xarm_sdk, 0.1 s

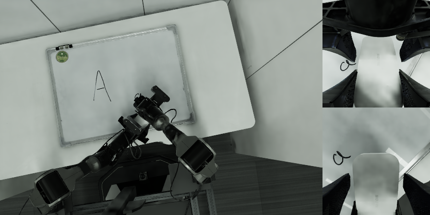R 267 -148 91, 4 -4 -100, -78 -62 -1, 83. L 238 -112 93, 53 -64 -56, -77 -63 -1, 57. Camera 142 -173 1363, 10 -1 -99, -18 -98 0
right.set_servo_cartesian([266.9, -147.8, 90.9, -179.5, -3.3, -51.6])
right.set_gripper_position(707)
left.set_servo_cartesian([238.3, -111.8, 93.3, -179.4, -56.2, -51.1])
left.set_gripper_position(481)

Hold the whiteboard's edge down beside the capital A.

right.set_servo_cartesian([287.2, -176.4, 100.1, -179.3, -3.7, -49.4])
right.set_gripper_position(716)
left.set_servo_cartesian([225.8, -74.0, 94.3, -179.5, -56.4, -51.2])
left.set_gripper_position(375)
